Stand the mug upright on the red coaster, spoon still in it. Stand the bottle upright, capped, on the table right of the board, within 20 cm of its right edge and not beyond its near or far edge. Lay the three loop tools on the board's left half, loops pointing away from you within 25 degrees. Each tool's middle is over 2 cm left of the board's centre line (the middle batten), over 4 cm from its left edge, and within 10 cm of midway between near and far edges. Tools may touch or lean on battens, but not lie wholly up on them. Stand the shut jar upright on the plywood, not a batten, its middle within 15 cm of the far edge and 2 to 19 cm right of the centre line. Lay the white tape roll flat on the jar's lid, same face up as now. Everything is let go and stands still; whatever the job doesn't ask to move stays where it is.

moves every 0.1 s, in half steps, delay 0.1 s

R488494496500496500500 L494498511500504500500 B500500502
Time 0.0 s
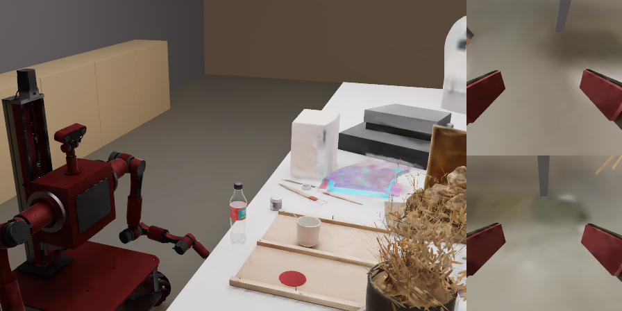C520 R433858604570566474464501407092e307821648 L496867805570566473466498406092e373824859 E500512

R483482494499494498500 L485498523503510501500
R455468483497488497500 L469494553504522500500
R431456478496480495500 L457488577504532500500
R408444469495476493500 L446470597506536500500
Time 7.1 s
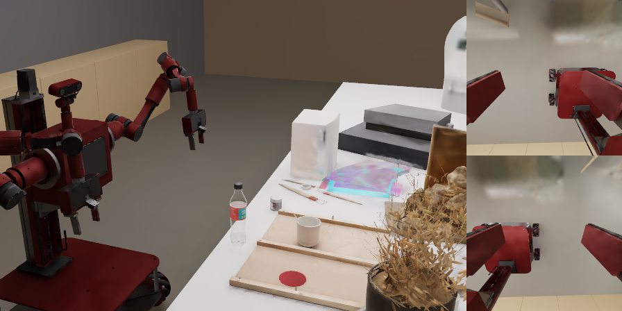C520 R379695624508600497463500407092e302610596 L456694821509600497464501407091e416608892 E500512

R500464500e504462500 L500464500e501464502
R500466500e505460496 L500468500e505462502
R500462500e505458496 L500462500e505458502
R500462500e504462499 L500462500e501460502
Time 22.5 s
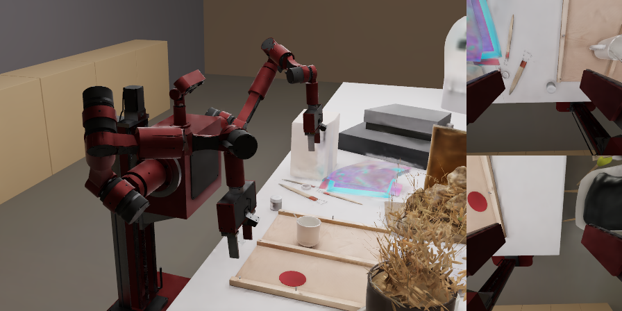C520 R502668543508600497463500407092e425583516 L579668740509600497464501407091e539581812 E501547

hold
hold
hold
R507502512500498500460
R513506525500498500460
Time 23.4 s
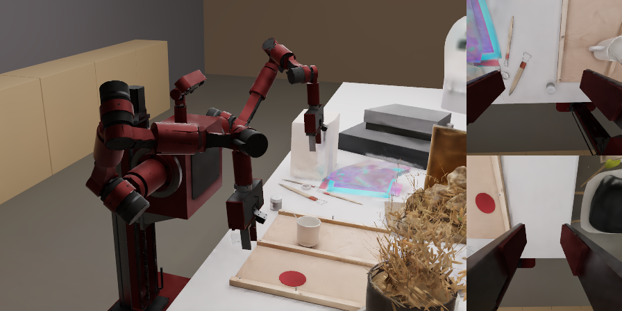C520 R509672556510599497465500406040e436580521 L580668740509600497464501407091e540581811 E501547

R554532616497492497500
R556534616497492497500
R556534616499492498500
R556532616499494498500
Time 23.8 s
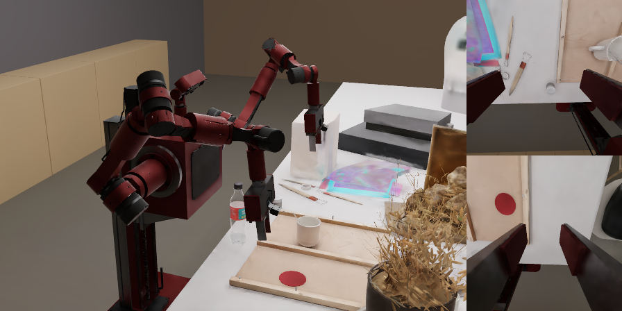C520 R520679580512599496470500405038e456577536 L580668740509600497464501407091e541581811 E501547

R554532616499494498500
R554534616499492496500
R554534616499492496500
R554534616499492498500
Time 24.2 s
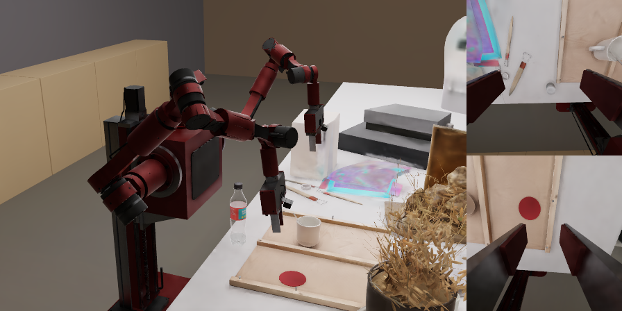C520 R532686604514599496474500404038e474580555 L580668740509600497464501407091e541581811 E501547

R554534616497492499500
R554534616497494497500
R554534616499494496500e562552596
R554534616499492498500e559560593
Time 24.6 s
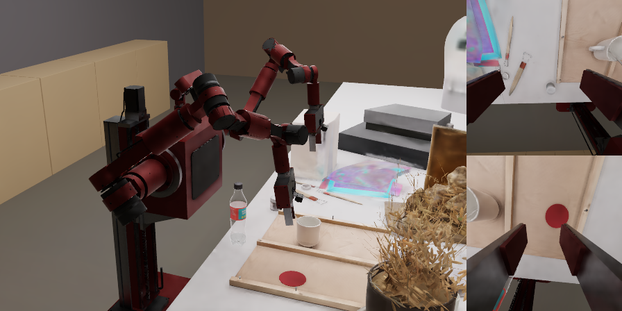C520 R545693628517598496478500402038e488587576 L580668740509600497464501407091e541581811 E501547

R552532611499492498500
R548532606499494498500
R536526585497496499500
R527520567497496499500
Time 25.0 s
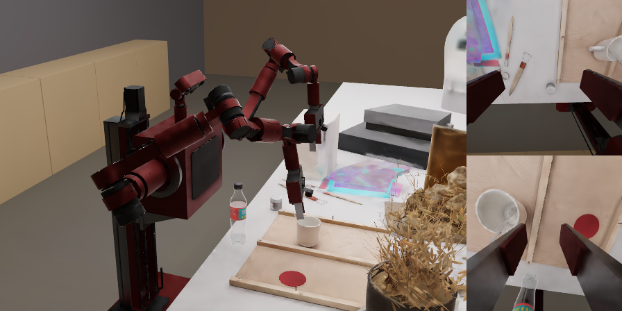C520 R556699650519598496483499402038e498599594 L580668740509600497464501407091e541581811 E501547

R519512546
R512508532
R506504515
hold
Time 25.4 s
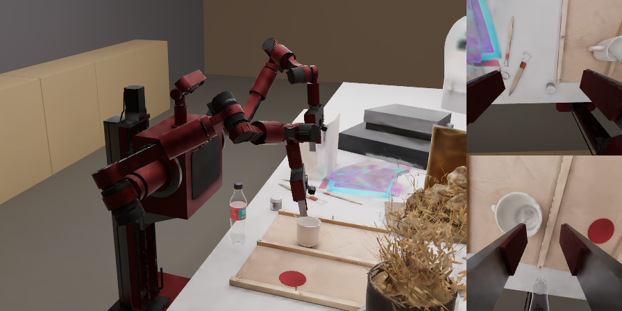C520 R559701660520598496484499401038e500605604 L580668740509600497464501407091e541581811 E501547

hold
hold
R504512500
R509524501502498499500
R513546501
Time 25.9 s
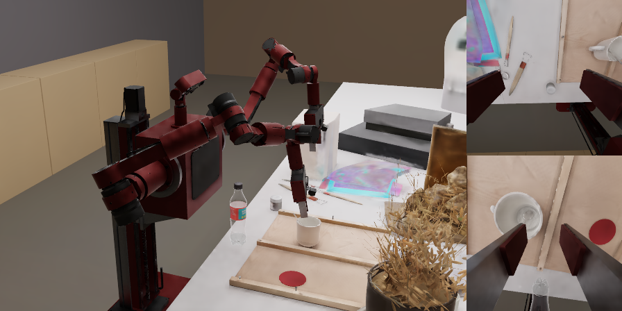C520 R560703660520598496484499401038e501607604 L580668740509600497464501407091e541581811 E501547

R518564502
R516564503499500498500
R513556501
R509544501
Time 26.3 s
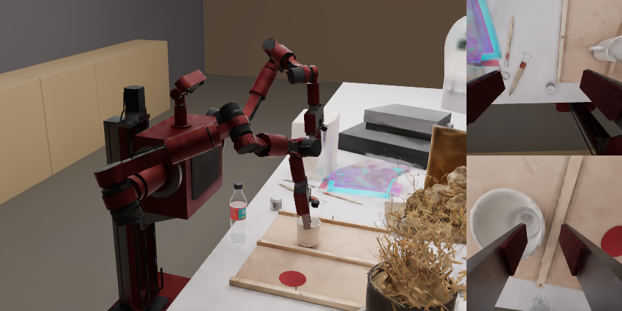C520 R564715660521598496485499401038e504615605 L580668740509600497464501407091e541581811 E501547

R506536500
R504522500
R503514501
R502506499
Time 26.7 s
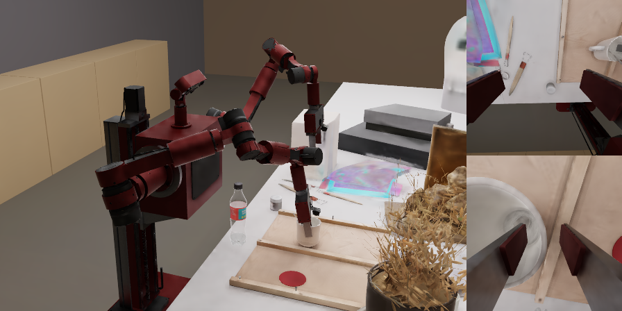C520 R565722660521598496485499401038e506619606 L580668740509600497464501407091e541581811 E501547

hold
hold
hold
R500498500502500499462
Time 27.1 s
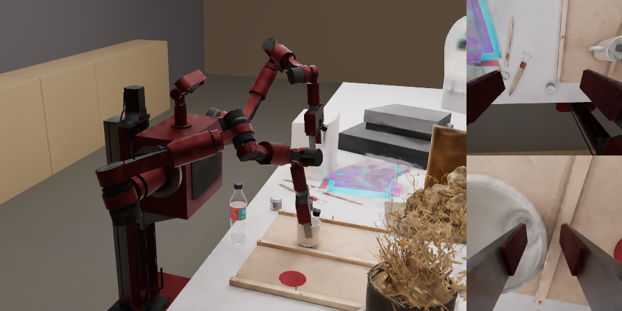C520 R565723660521598496485499401038e506620606 L580668740509600497464501407091e541581811 E501547

R500498500502500499462
R500498500500500500485
R500498500500500500493
R500500500500500500493
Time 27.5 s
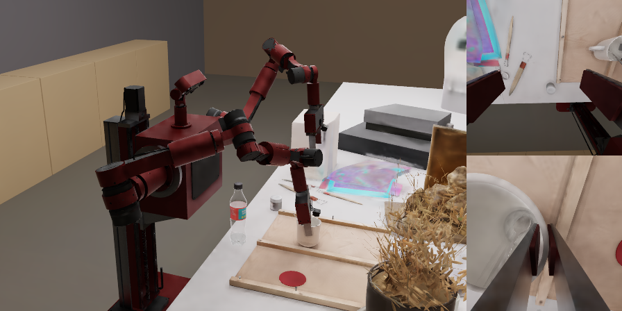C520 R565723660521598497485500401008e506620606 L580668740509600497464501407091e541581811 E501547

R500500500500500500493
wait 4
R500490500
R500480500
R498464494
R496452491
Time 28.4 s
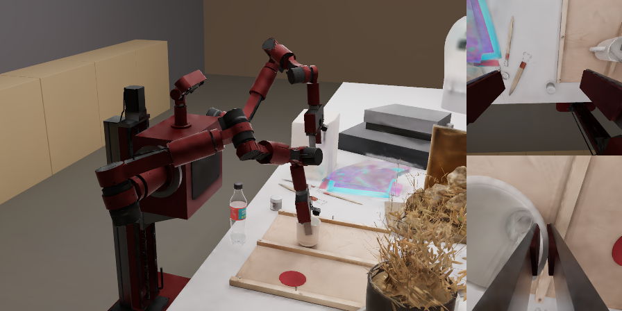C520 R565721660521598496486499401007e505618605 L580668740509600497464501407091e541581811 E501547

R490454467
R482462447
R475476422
R469486405
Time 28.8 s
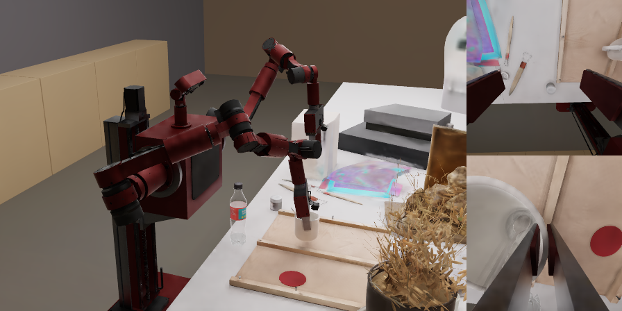C520 R561713651520598496486499401007e503609597 L580668740509600497464501407091e540581811 E501547

R465492396
R467494395
R466496397
R467496401e477478410
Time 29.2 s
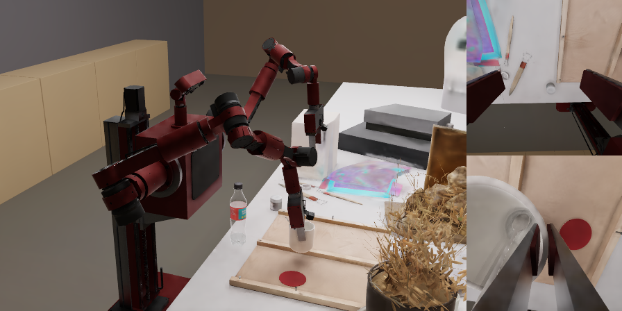C520 R554712630520598496486499401007e499600579 L580668740509600497464501407091e540581811 E501547

R471498411e477484417
R474498418
R476504430
R479512437
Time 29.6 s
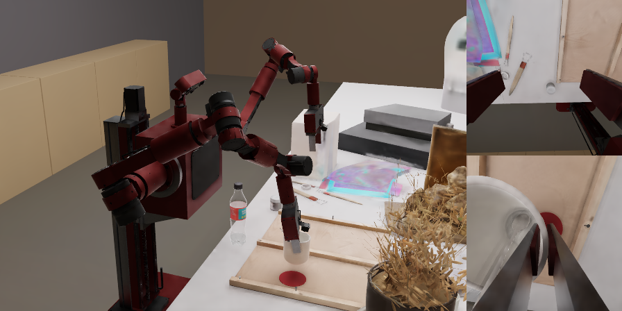C520 R548712611520598496485499401007e494597563 L580668740509600497464501407091e540581811 E501547

R485522454
R489530470
R495530487
R497528497
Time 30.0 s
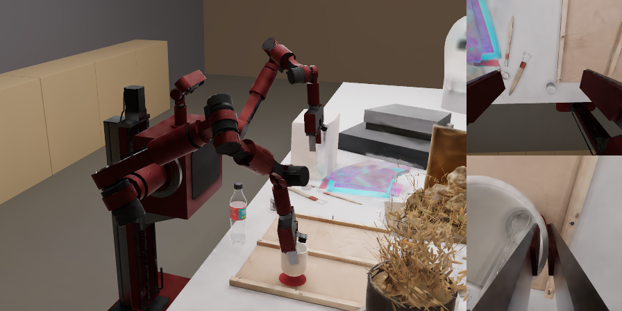C520 R545717603521598496485499401007e492597556 L580668740509600497464501407091e541581811 E501547

R500518500
R500512500
R501504502
hold
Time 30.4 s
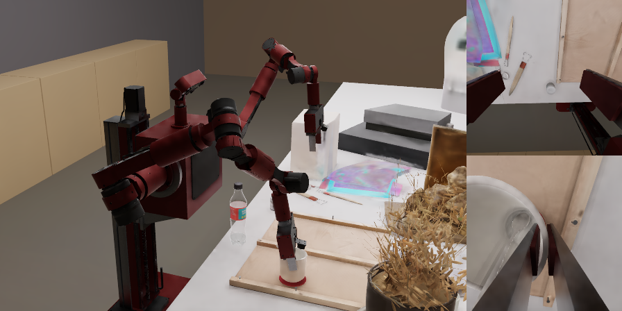C520 R544721602520598496485499401007e493599556 L580668740509600497464501407091e541581811 E501547

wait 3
R500498500501500502525
R500500500499500503525
R500500500500500500510
hold
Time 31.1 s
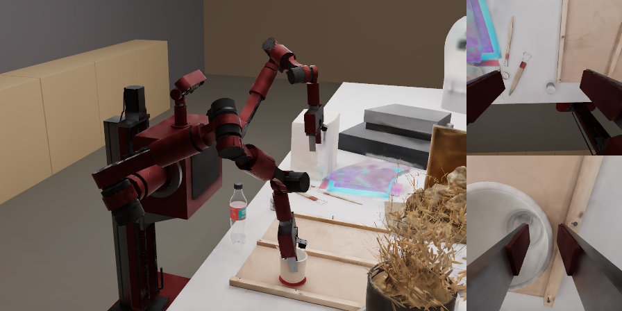C520 R545721602520598496485499401032e494599556 L580668740509600497464501407091e541581811 E501547

hold
hold
R500484500
R500470500
R499436503
